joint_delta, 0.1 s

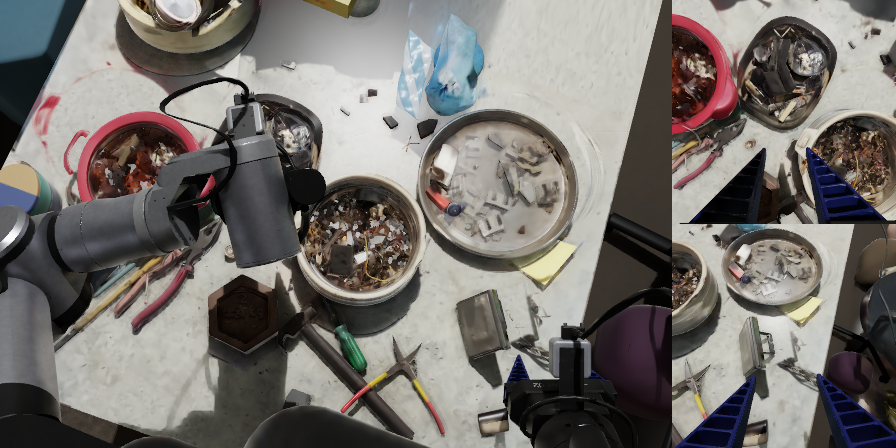R joints 15 -36 6 -146 -24 72 -82, 313 -220 141, 64 20 -74, 35 -93 5, 63. L joints -46 43 -35 -115 39 109 4, 397 194 158, 32 17 -93, 49 -87 1, 42. Camera 141 4 1126, 25 9 -96, 34 -94 0

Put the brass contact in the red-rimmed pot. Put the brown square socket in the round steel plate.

R492482514498481544496499 L440492448557555503389499
